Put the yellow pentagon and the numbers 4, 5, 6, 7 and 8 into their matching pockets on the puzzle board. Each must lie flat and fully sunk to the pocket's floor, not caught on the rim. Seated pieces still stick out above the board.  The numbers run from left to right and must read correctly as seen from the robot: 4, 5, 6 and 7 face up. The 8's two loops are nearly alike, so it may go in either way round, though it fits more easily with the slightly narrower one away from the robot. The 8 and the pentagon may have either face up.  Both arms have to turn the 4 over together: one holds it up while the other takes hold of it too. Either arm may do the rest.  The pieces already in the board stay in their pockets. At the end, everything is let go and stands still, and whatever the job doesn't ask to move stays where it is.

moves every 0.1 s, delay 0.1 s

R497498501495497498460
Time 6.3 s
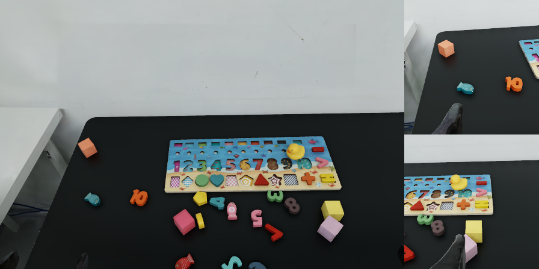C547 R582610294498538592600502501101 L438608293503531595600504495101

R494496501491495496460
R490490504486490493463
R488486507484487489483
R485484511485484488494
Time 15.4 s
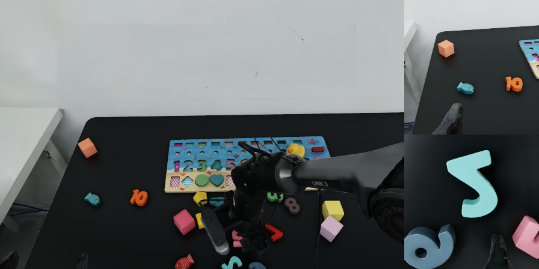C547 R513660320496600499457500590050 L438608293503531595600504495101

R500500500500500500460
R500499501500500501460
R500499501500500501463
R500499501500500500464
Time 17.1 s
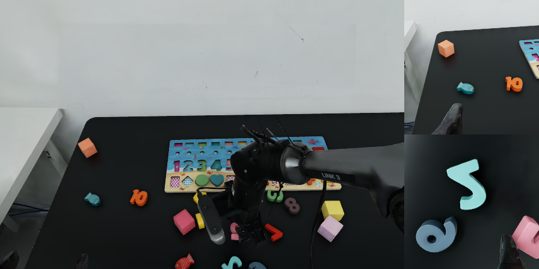C547 R512651320495600498465500594037 L438608293503531595600504495101

R501491507500524498490
R501490507500524498490
R501490508501525498490
R502491508501525498490
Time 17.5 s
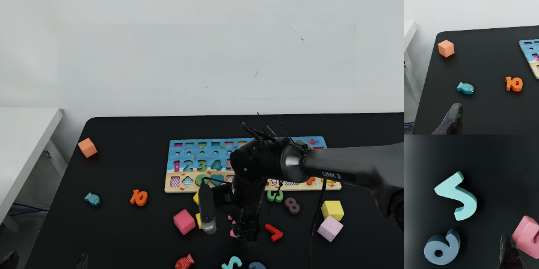C547 R512650321497600498491502600037 L438608293503531595600504495101

R502491509501525498490
R502492509501525498490
R502492509501525499490
R502492509501525499490
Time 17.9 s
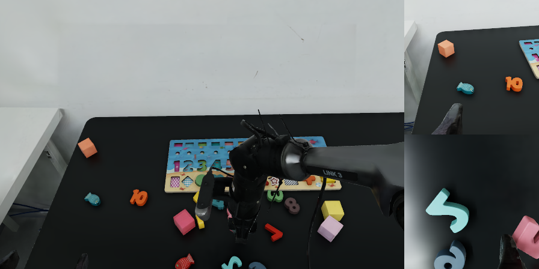C547 R513649322499600498520502598037 L438608293503531595600504495101

R503493510501525499490
R504493511501525498490
R505494512502525498490
R506494512502526498490
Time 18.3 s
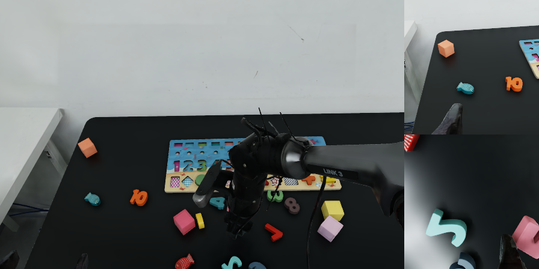C547 R514648323500600498546502589037 L438608293503531595600504495101

R506496512502526499490
R506496512502526499490
R505496512502526499490
R505497512502526499490
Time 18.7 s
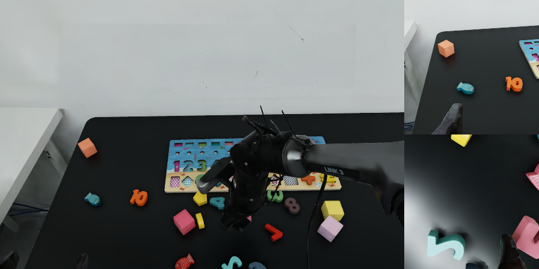C547 R515648325502600498569500572037 L438608293503531595600504495101

R505497513502526499490
R506499513502526499490
R506500512502526499490
R507502511501525498490
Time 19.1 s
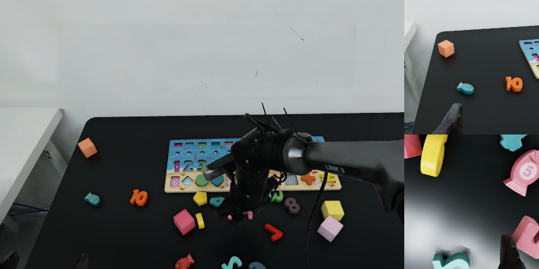C547 R516647327502600499587499550037 L438608293503531595600504495101

R506503511501525498490
R506503512502525499490
R507503511502526499490
R507504511502526499490
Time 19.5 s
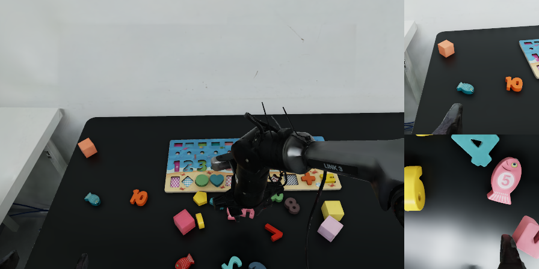C547 R518648328502600499597498524037 L438608293503531595600504495101

R507505510502526499490
R506506510502526499490
R505506511502526499490
R505506511503526499490
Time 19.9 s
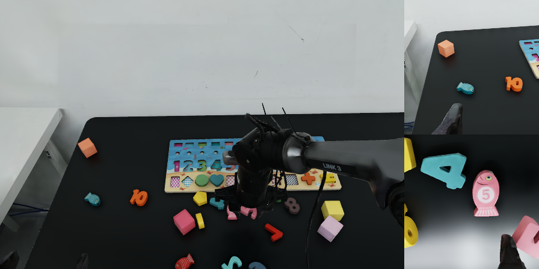C547 R519650329504600499600496495037 L438608293503531595600504495101

R504506512503525500490
R504506512503525500490
R503507511503525500490
R503509510503525500490
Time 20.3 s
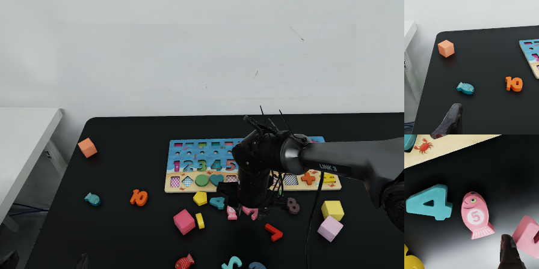C547 R520652330504600499594496467037 L438608293503531595600504495101

R503512510503520500490
R502514509503514500490
R502513508503509499490
R502512507503506499490
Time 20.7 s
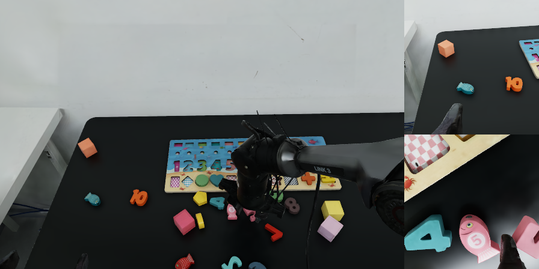C547 R521655331504600500585497448037 L438608293503531595600504495101

R503511506502505499490
R502510505501504499490
R504511503
R505511502
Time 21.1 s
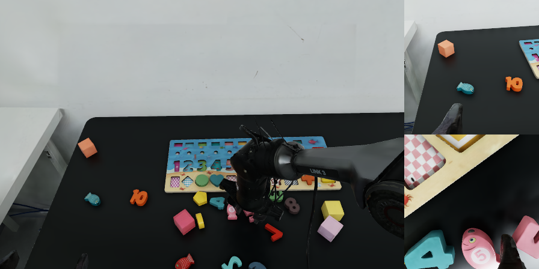C547 R521658331504600501582497443037 L438608293503531595600504495101

R504508503
R504506503
R504504503
R504504503
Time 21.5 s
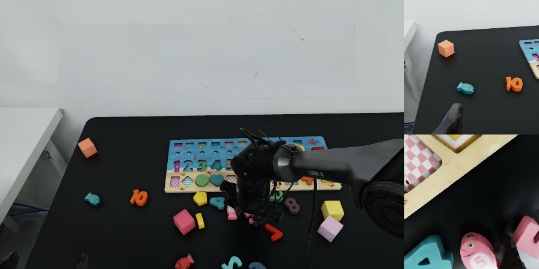C547 R521659331504600501581498442037 L438608293503531595600504495101

R504504503
R505504503
R504503502
R503501502
R502501501
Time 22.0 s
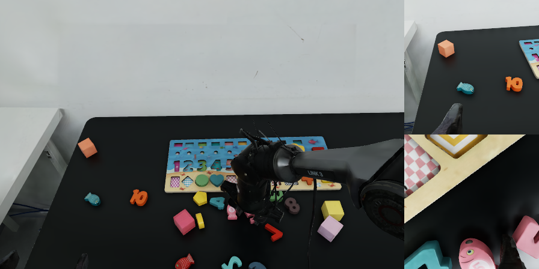C547 R521660332505600502582497442037 L438608293503531595600504495101

hold
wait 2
R500501499500501500514
R500501499500501500514
R500501499500500500512
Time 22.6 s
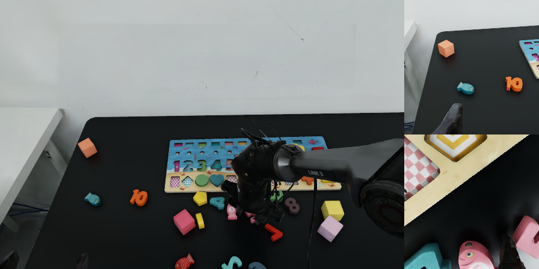C547 R522660332505600502581497442043 L438608293503531595600504495101

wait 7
R499490501
R499480501
R499471502
R498464503
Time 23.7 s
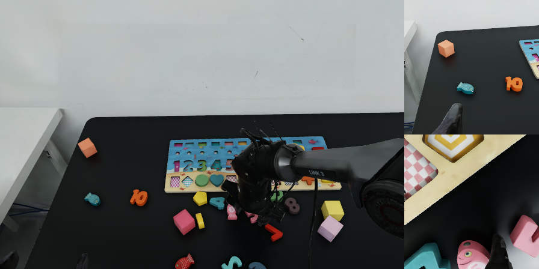C547 R522659332505600502581497442049 L438608293503531595600504495101

R496471504500494501500
R496479504499488502500
R497485503498482503500
R497486503497479504500
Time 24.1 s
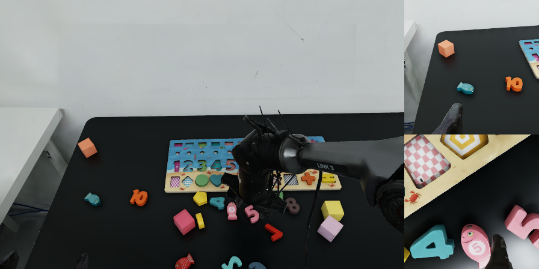C547 R522652333505600502586497449049 L438608293503531595600504495101

R497486502497477505500
R497485502498476505500
R497486502498476505500
R498487501498476505500
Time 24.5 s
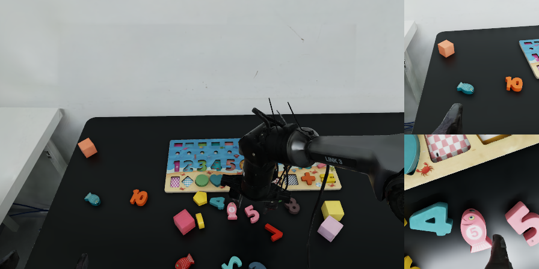C547 R522650334501600500596499472049 L438608293503531595600504495101

R499488500498476505500
R500488500499475506500
R500489499500475506500
R500491499500476506500
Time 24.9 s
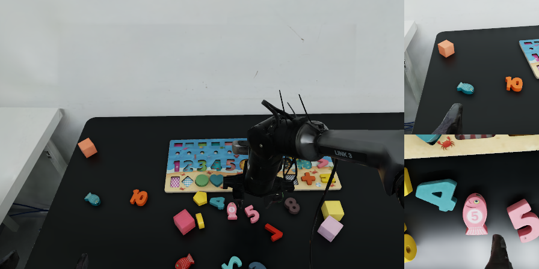C547 R523648334497600497600503499049 L438608293503531595600504495101

R500492499501476506500
R499492500502476506500
R499492501502476507500
R499492502503476507500
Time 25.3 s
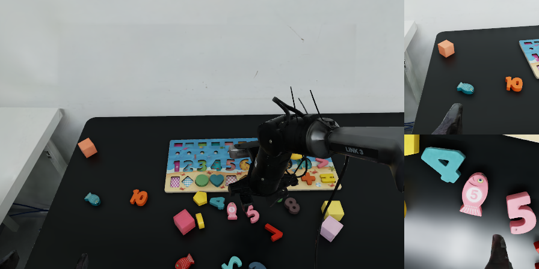C547 R524648333493600495596508526049 L438608293503531595600504495101

R499492502504476507500
R499492502505476507500
R499493503505476508500
R499493503505477508500
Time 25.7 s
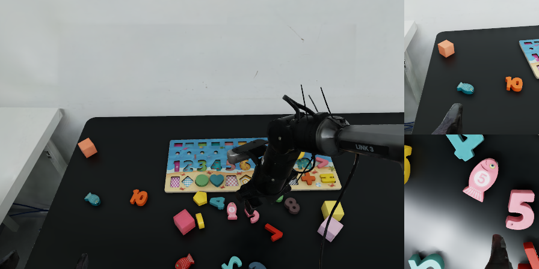C547 R525647333489599495585512551049 L438608293503531595600504495101

R499494503506477508500
R499494503506477507500
R499494503507477507500
R499494503508477507500
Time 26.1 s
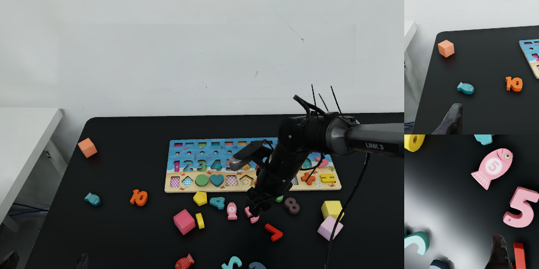C547 R526648333484599495568515572049 L438608293503531595600504495101

R499494503508477507500
R499494503509477507500
R499494503509477507500
R499494504510477507500
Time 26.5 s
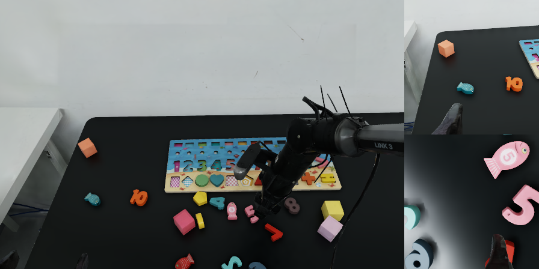C547 R527648333479598497546513588049 L438608293503531595600504495101

R499494504510478507500
R499494504510478507500
R498494504511478506500
R498494503511477506500
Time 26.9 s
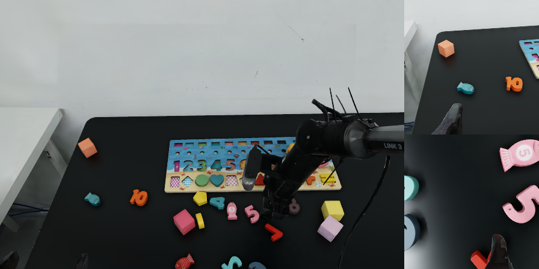C547 R527648333473596499521507597049 L438608293503531595600504495101

R498493503508484505500
R497493504505492504500
R496493504503498503500
R496493504502500502500
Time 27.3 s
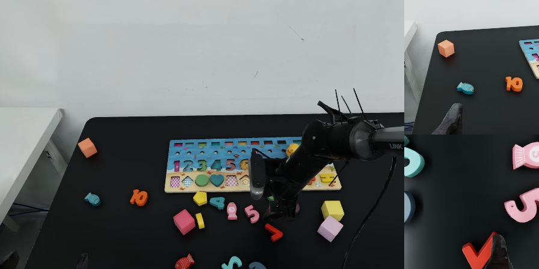C547 R528648333470595501504500600049 L438608293503531595600504495101

R497493503
R496493503
R497494502
R497496502
